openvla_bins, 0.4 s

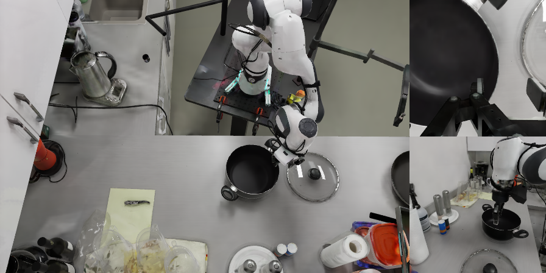R 339 124 1452, -5 46 89, 99 12 0, 55. Camera 1518, 0 -46 -89

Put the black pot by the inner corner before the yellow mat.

126 144 160 128 128 128 161
